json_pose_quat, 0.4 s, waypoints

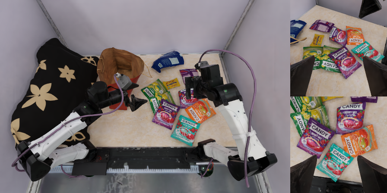R 249 -243 266, 64 11 -76, 13 -99 -3, 78. L 225 19 311, 43 -89 -12, -90 -44 4, 90. Camera -163 -24 957, 50 3 -87, 0 -100 -3
{"right": {"position": [0.249, -0.243, 0.266], "rotation": [0.038, -0.936, -0.058, -0.345], "gripper": 0.078}, "left": {"position": [0.225, 0.019, 0.311], "rotation": [0.364, 0.643, -0.383, 0.554], "gripper": 0.090}}

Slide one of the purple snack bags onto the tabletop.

{"right": {"position": [0.256, -0.268, 0.308], "rotation": [0.025, -0.912, -0.063, -0.404], "gripper": 0.091}, "left": {"rotation": [0.364, 0.644, -0.383, 0.553], "gripper": 0.091}}
